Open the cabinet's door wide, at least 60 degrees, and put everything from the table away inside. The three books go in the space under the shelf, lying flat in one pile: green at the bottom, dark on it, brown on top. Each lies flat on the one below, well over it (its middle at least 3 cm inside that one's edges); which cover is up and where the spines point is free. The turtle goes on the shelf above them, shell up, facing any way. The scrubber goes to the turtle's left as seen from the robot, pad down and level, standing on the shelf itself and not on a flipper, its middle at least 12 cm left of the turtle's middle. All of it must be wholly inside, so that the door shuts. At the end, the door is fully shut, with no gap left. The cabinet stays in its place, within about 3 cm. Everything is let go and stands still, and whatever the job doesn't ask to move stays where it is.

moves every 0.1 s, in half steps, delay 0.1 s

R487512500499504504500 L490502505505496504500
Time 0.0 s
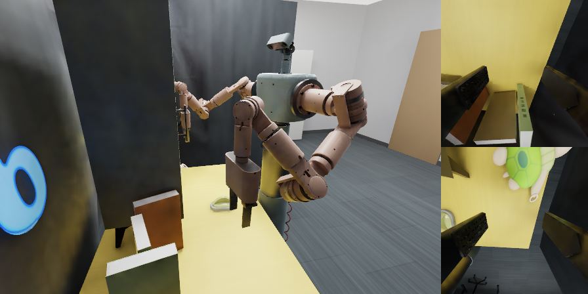C520 R444609590501600503470497595082e473574630 L514608390499600500535500406082e562575379

R471518504497508508500 L478502507512490508500
R442544507493516514500 L456502516524482515494
R419564507490522522500e527520550 L436504524535474521495e521510488
R409578516491530524500e532528547 L430496530540468519492e517512495
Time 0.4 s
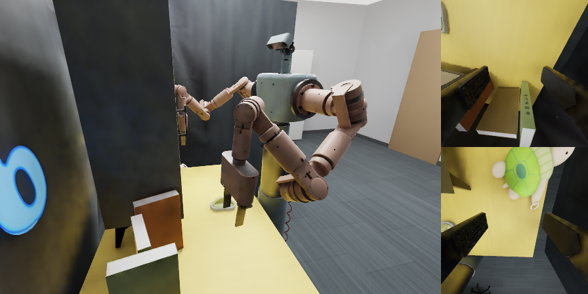C520 R433617589491600498480500598082e476577633 L505609394487598515543519412077e563576379

R403580523493534525500 L434488532543464515493
R404580530496542524500 L437474541545464510490
R407578535496546524500 L441464547545464503492
R416570540498550523500 L446450551546466497490
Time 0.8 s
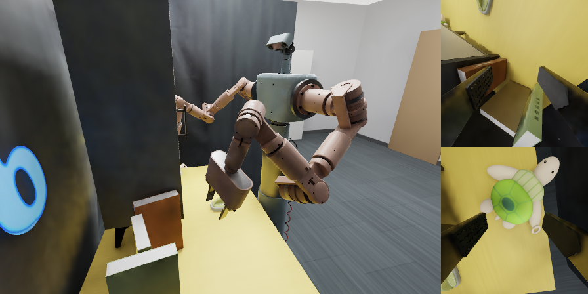C520 R413634595472596499510504599082e482584637 L493605402474588540562547437066e563578380

R425564543500552519500 L452442551547466493492
R434556547500552517500 L458432553546468489489
R443550548501552515500 L463428555546470485491
R451544548502552513500 L467420556545474480489
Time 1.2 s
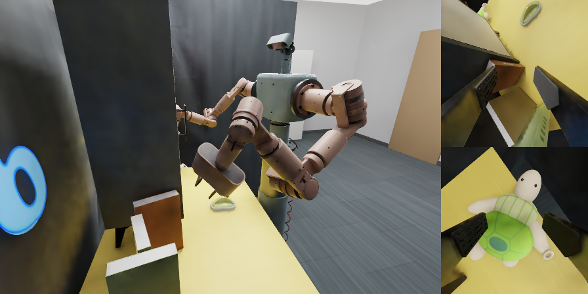C520 R399647605462592513547508588082e486590632 L484592413469574560578555472052e557576384

R457540548504550514500 L470418555546476478491
R467532539504540514500 L470414553545478476493
R476526532502532511500 L473412552545478474500
R485516524502522507500 L476408551545480474500
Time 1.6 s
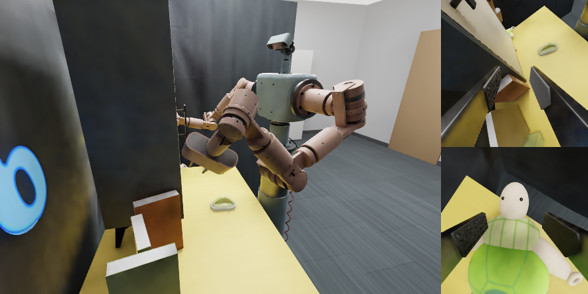C520 R392655613460588526571512569082e487593625 L478575424469557576590543505042e550571388

R490508516501514503500 L476408551544484471500
R493498508499506502500 L477410547542486471500
R494494504 L478412545542488471500
R496496505 L483426536535492474500
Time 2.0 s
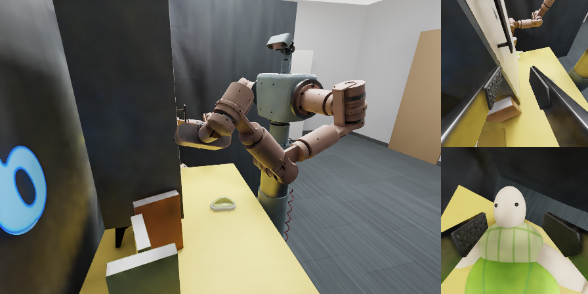C520 R391657614460587529575513565082e487593623 L473557434470537588595516525041e545568391

R497494503 L487440529529494478500
R497494503 L491460520520496486500
R498494506 L493476513512498491500
R499496504 L496488505506498496500
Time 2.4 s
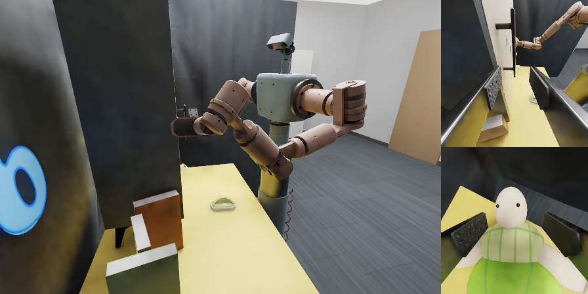C520 R391657614460587529575513565082e487593623 L471548438471528592596501529041e543566393

L498494499
hold
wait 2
R495508502
R490516505
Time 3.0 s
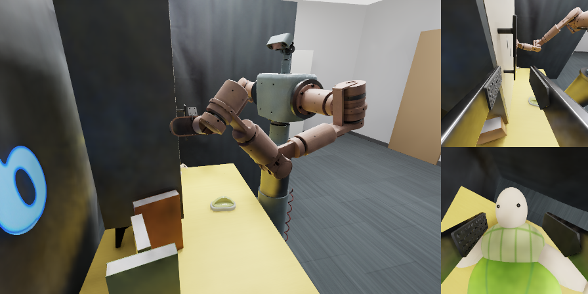C520 R391657615460587529575513565082e486592622 L471547438471527592595500530041e542566394

R479530512
R471542515
R476542515
R481536510
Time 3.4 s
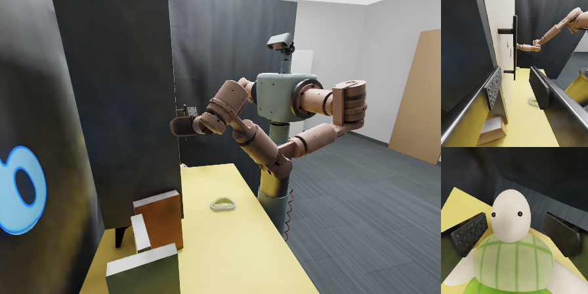C520 R386665618460587529575513565082e485591621 L471547438471527592595500530041e542566394

R487528508
R489522507
R492514506
R495508502
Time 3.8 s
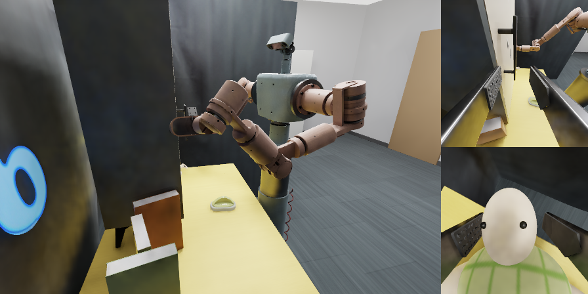C520 R384669620460587529575513565082e483590619 L471547438471527592595500530041e542566394

R497504501502498501460
R500502500503498499460
R500500500501500498460
R500498500500500500460
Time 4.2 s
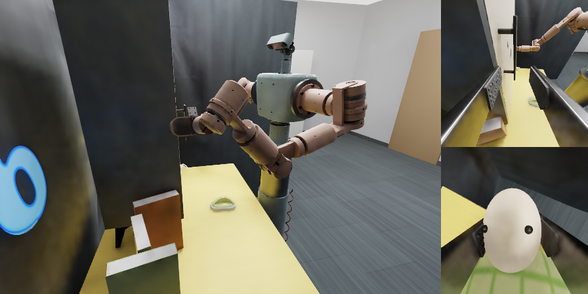C520 R383670620460587529575513565052e483589619 L471547438471527592595500530041e542566394

R500500500500500500460
R500500500500500500460
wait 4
R500492500
R500484500
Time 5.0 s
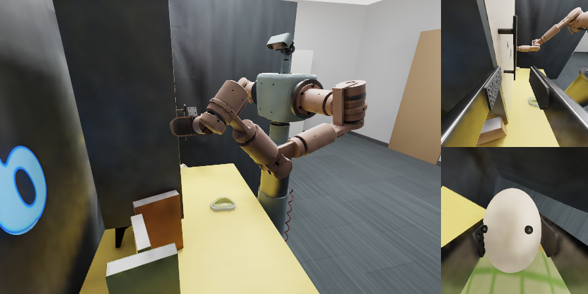C520 R383669620460587529575513565052e483590619 L471547438471527592595500530041e542566394

R507470481500486500490
R513458462500470500490
R526464446500456500490
R538476435500446500490
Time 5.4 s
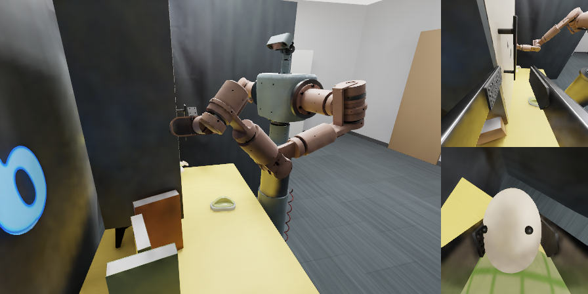C520 R385662611455587520560513579052e487592625 L471547438471527592595500530041e542566394

R548486432500444500490
R554490432500444500490
R560494432500444500490
R567496431500444500490
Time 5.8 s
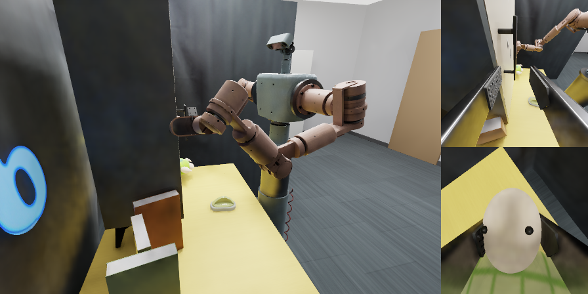C520 R396659595451587499522513597052e494595637 L471547438471527592595500530041e542566394

R573500433500444500490
R578500430498442499490
R584502432498444499490
R588502432500444500490
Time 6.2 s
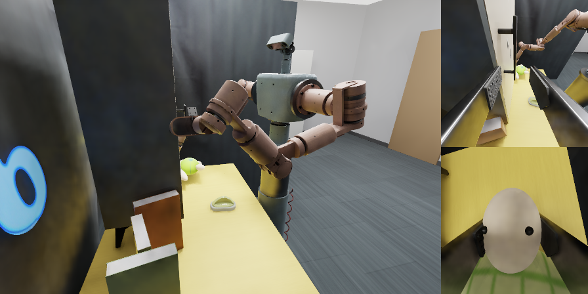C520 R412658580455587478479514597052e499595647 L471547438471527592595500530041e542566394

R594502432500444500490
R596502432500444500490
R599502431501444498490
R597502431499444497490
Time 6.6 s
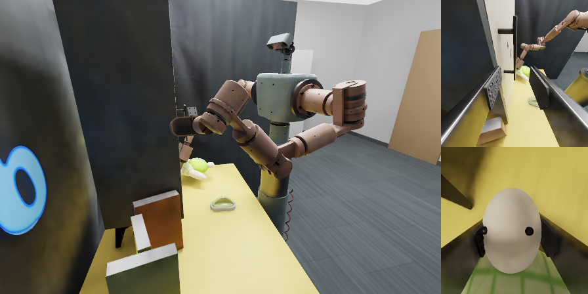C520 R432659566468587462441513580052e501593653 L471547438471527592595500530041e542566394

R598502427499442497490
R596500426498444499490
R594498421498444499490
R592498416501444498490
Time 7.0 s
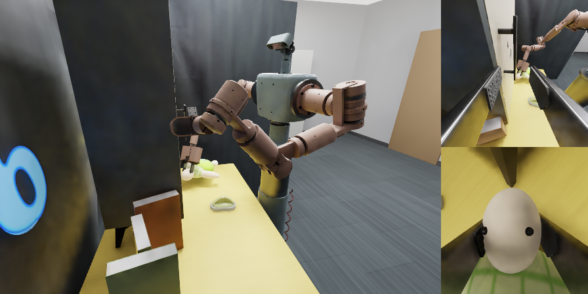C520 R452660551487587452413513547052e499593650 L471547438471527592595500530041e542566394

R585498411500444500490e467500444
R581498410498444499490e467500433
R578502411499444497490
R578506411499446497490
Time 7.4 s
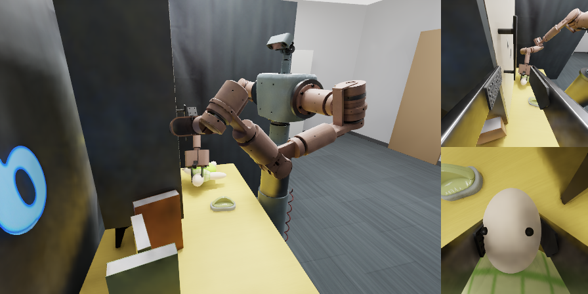C520 R469660534508587452401513507052e494594638 L471547438471527592595500530041e542566394

R554524439498464499490
R527538465498482499490
R514538486500492500490
R506530496
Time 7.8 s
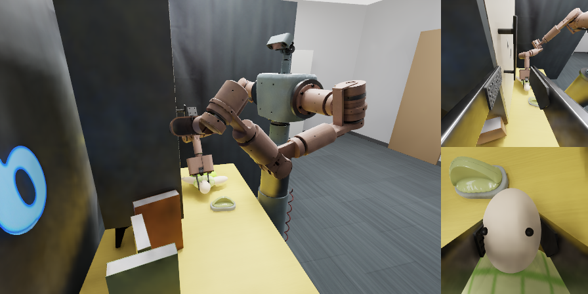C520 R477667526517587454402513489052e492596628 L471547438471527592595500530041e542566394

R500518500
R501508498
hold
hold
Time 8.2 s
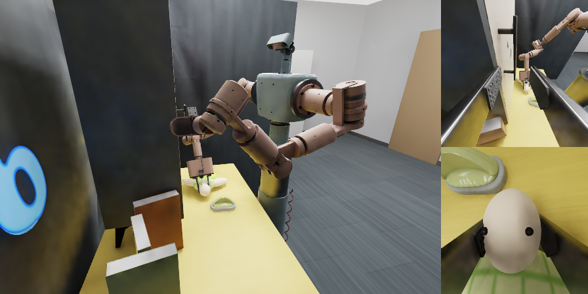C520 R477669525517587454402513489052e493596627 L471547438471527592595500530041e542566394

hold
hold
R500500500500500500531 L499500508
R500500500500500500531 L498500516
R499498502500500500519 L495498532
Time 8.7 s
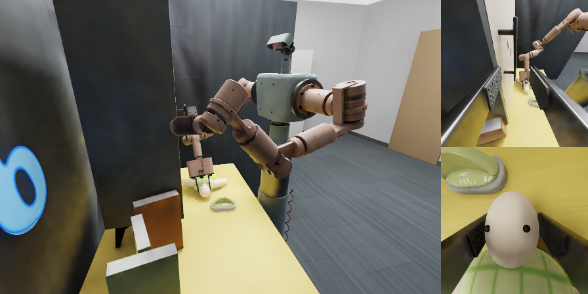C520 R477669525517587454402513488081e493596627 L471546439471526592595501530041e542566395

R499496502 L492498546
R495470513 L491498556497500501500
R491442524 L490498558
R487416538498500499493 L491498556
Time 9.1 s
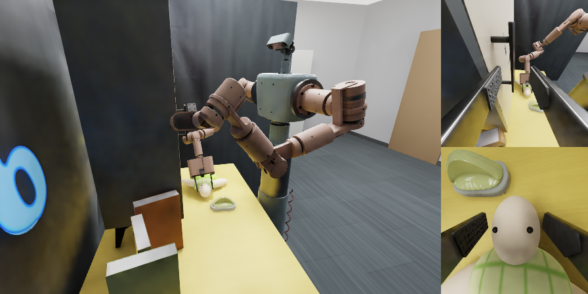C520 R478663526518587453402514488081e492594630 L469545450471526592595501530041e540568400

R485402543496498499493 L494498553
R488396553487490493473 L511498536500498500500
R491388561481484489475 L525500524
R497408563470482483462 L544502524504500501500
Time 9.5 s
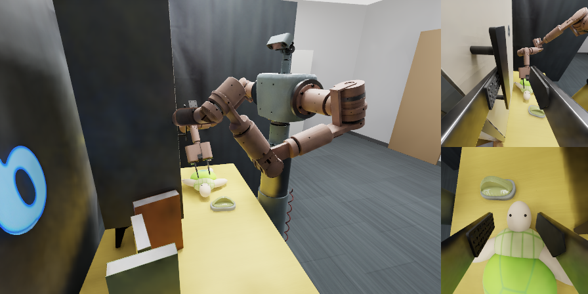C520 R476641536526581447404517479054e488588641 L470545457469526591595501532041e541572405

R507428558460478481470 L559502532506502502500
R513448558454482481469 L563504537506502502500
R518458555449484482478 L561502537506500502500e534552512
R523466555448490486487 L560502540505498504500e536550511
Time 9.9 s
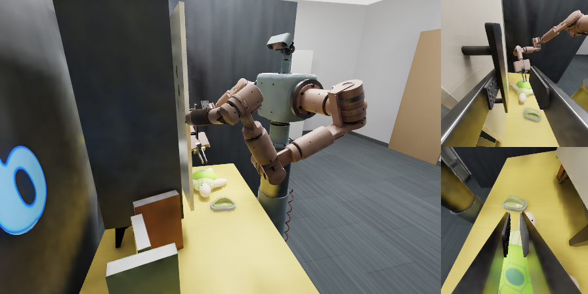C520 R479628547544555429411515457005e493587653 L482545465469522593595500531041e545581409

R524468551447492488495 L559504542505498504500
R522480544457496491500e548532513 L557504544504498501500
R519482536464500494500 L556504545504498501500
R515488524476500496500 L557504512e536530487
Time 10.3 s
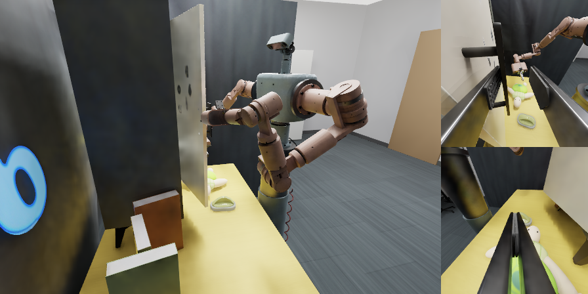C520 R482622557549527417413503450000e502591658 L494545473467519592594501534041e552589411

R510492514486500497500 L559504477502504501500e536518460
R504496506494500500500 L549508439500508500500
L541508421500510500500
L499520415498508499483
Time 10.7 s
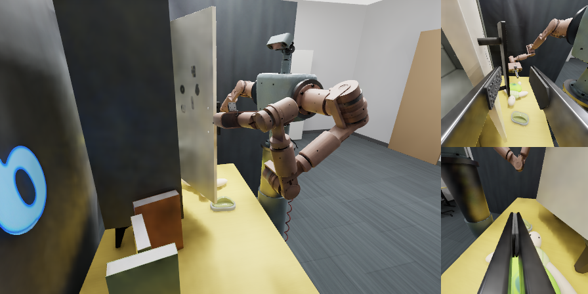C520 R484621559549522416413501450000e504593658 L505547464472518594596500528041e556591405

L460532416496508499483
L429542426497508497475
L415544436497508497480
L419544488495506496487
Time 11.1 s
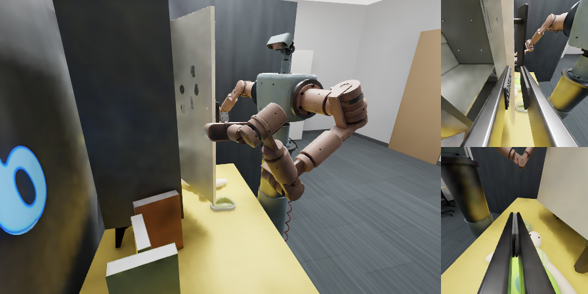C520 R484621559549522416413501450000e504593658 L493555449479520596598502522006e554586399

L428542534493506495494
L446540574492508497500
L459538591494506498500
L487528578496506501500
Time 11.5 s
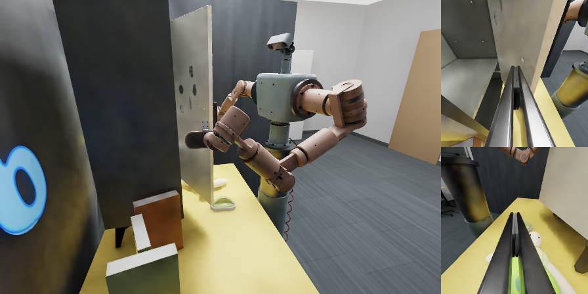C520 R484621559549522416413501450000e504593658 L480562460482525595598501518000e549582403

L510524557498506499500
L526520541500506500500
L531520537500506500500
L537520539e524528511
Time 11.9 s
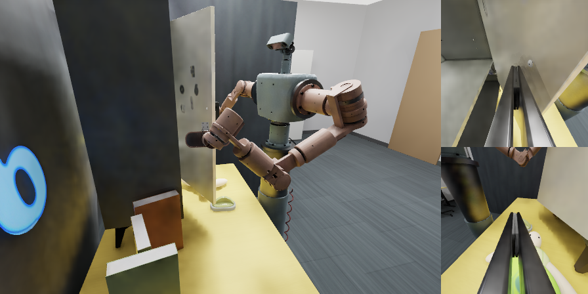C520 R484621559549522416413501450000e504593658 L484567469485526595599501515000e550586410

L540520542500504500500e528532510
L549526554
L555528566
L560528583
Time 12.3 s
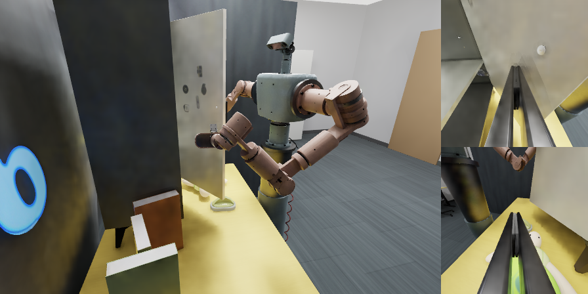C520 R484621559549522416413501450000e504593658 L493571480487526596599501513000e556594414

L560530594e549546541
L554528604e550540539
L550528609
L541524612
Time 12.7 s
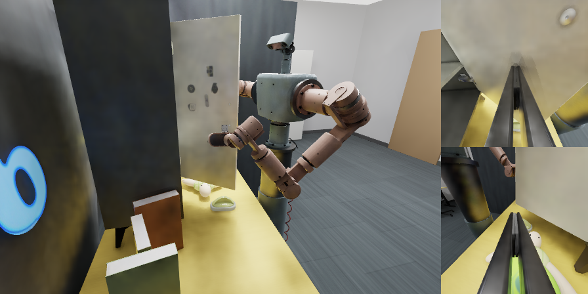C520 R484621559549522416413501450000e504593658 L504577501487527596599501513000e565602424

L534522614e531520543
L522520610e522512527
L517522606
L505518593
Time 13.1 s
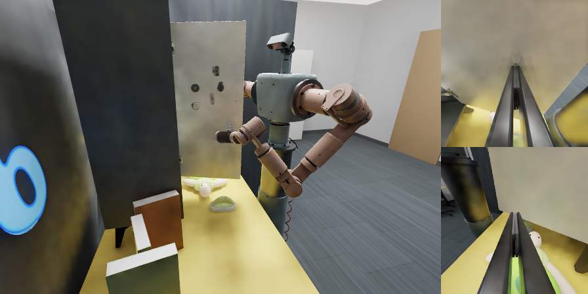C520 R484621559549522416413501450000e504593658 L509581523487527596599502513000e570606432

L499512587e493494519
L495510579e484490503
L495514573
L494508559
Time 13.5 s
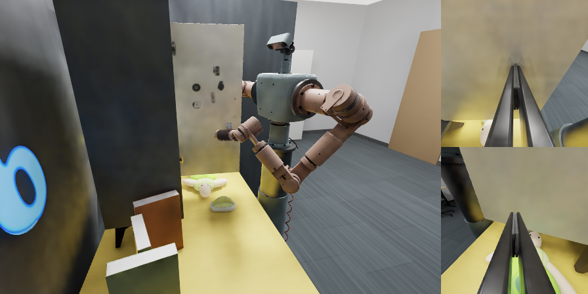C520 R484621559549522416413501450000e504593658 L508584539488526596599501513000e569605437

L495504549e480488497
L497502533e477486475
L498506518
L499504508
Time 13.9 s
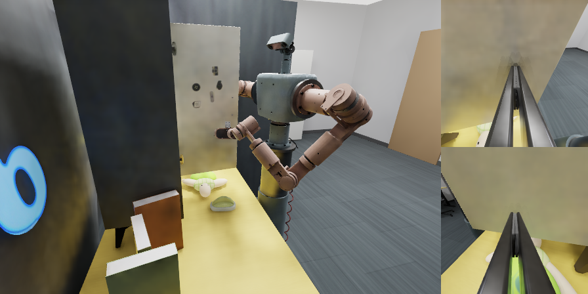C520 R484621559549522416413501450000e504593658 L507584547488526596599501513000e567603437

Le493496491
Le493496489
hold
hold
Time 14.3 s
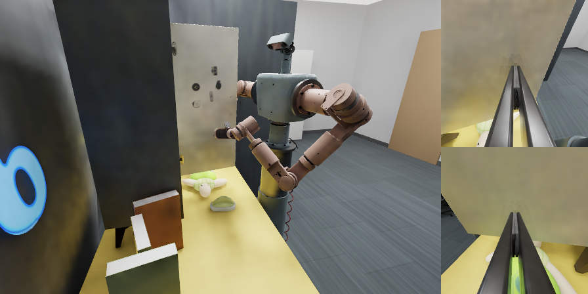C520 R484621559549522416413501450000e504593658 L507585547488526596599501513000e566603436

hold
L505504487
L511510476
L515538452497492497516e532518446
L515564433494484494516e560528434
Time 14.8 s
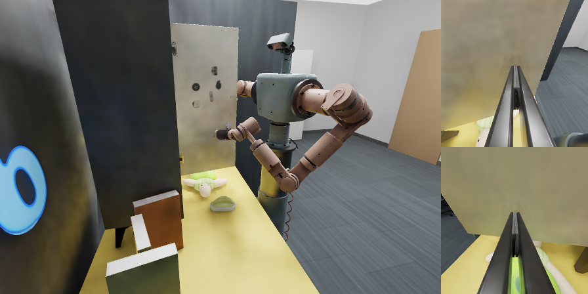C520 R484621559549522416413501450000e504593658 L508587543486526595599500515007e571605432

L501594426488472492531
L489616428486460486524
L486624431484456486530
L486624433484454486522
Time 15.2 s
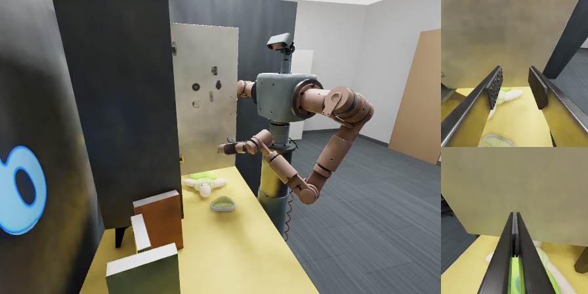C520 R484621559549522416413501450000e504593658 L506608527465537586592495540053e589612428

L488622432482450485519
L494620434480450484512e620514575
L498616434478452486500
L503608433479452486500
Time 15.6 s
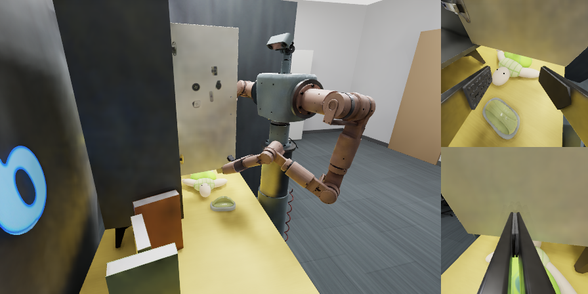C520 R484621559549522416413501450000e504593658 L504633513442553562571495570072e612615439

L506588441481458487500
L509570450483466490500
L506544470489478494500e529490525
L506528483495488496500e511498498
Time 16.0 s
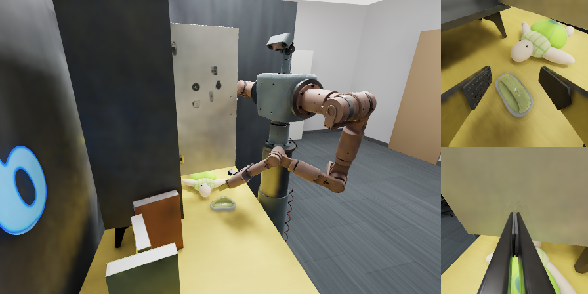C520 R484621559549522416413501450000e504593658 L505648502434564539549498587072e625613451

L503514492
L501504498
hold
hold
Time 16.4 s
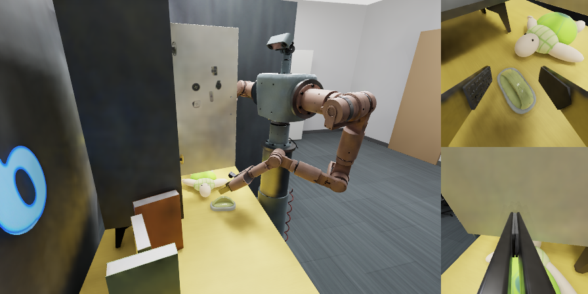C520 R484621559549522416413501450000e504593658 L504650501433565537548500588072e626613451

L497510501
L495520502
L489542507500498500500
L485556512
L486554510e482506479
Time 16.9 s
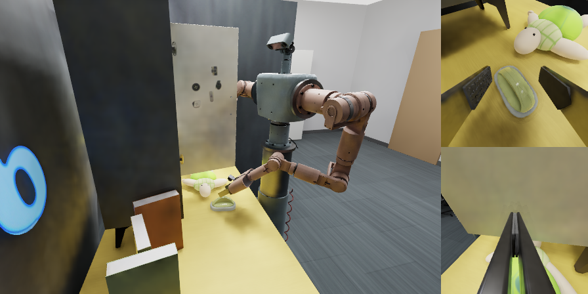C520 R484621559549522416413501450000e504593658 L503658503433565537548499588072e625613450

L484544509e476508472
L485534505
L488526504
L492516504
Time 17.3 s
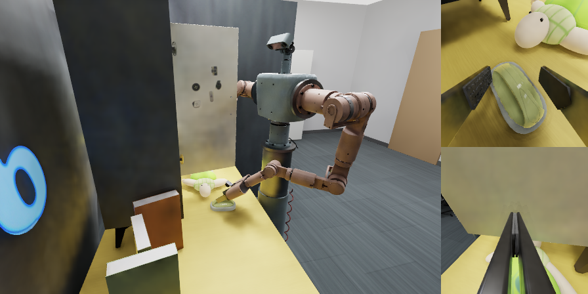C520 R484621559549522416413501450000e504593658 L500666504433565536547499588072e622614448

L495510502e488504481
L497504501499500502460e490504481
L498502499497500501460
L501500498500500500460
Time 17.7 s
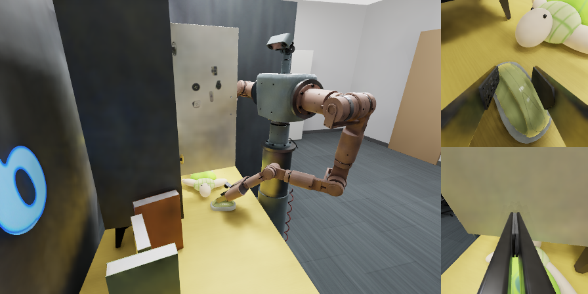C520 R484621559549522416413501450000e504593658 L499667504432564536547500588036e621615446

L500498500500500500463
L500500500500500500480
L499500502500500500481
L500500500500500500481
